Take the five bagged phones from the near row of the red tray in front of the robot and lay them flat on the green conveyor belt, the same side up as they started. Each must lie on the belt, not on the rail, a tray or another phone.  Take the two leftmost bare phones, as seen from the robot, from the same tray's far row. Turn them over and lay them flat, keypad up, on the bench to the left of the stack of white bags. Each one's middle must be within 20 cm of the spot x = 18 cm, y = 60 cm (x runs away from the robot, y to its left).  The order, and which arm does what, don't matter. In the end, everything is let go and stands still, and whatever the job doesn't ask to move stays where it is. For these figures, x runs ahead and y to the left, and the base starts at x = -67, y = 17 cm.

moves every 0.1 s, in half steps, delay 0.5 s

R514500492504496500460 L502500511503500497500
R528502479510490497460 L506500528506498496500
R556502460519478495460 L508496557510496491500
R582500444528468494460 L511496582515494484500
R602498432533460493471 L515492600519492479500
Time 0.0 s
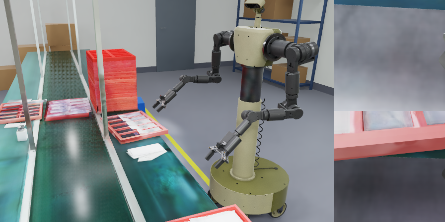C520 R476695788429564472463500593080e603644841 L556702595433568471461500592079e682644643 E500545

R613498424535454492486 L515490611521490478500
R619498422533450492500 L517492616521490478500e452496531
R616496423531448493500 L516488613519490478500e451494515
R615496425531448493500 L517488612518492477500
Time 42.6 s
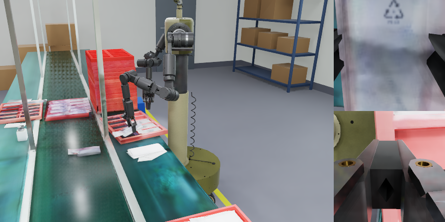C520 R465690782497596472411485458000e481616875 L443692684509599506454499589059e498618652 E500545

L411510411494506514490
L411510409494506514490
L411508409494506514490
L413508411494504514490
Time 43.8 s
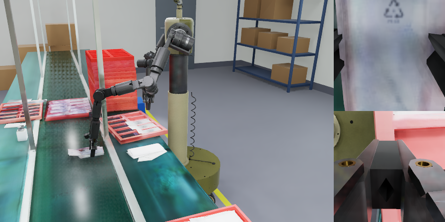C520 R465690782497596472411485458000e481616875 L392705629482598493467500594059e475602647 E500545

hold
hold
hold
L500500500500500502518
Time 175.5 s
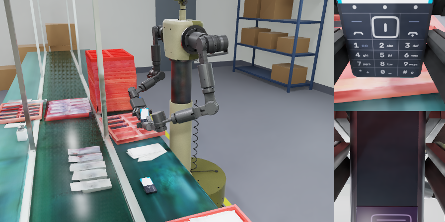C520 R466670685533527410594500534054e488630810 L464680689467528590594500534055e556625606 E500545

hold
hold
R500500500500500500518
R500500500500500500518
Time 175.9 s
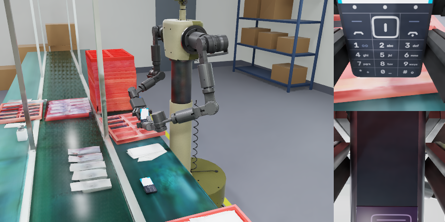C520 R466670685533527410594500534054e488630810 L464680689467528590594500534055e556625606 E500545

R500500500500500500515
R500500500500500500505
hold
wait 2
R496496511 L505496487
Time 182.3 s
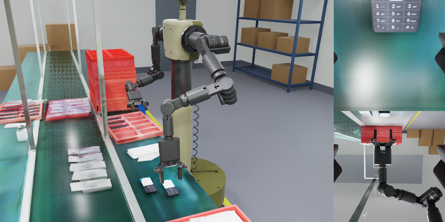C520 R458664705532527409594500533070e486631825 L505695544506598483595500532075e566585567 E500545

done
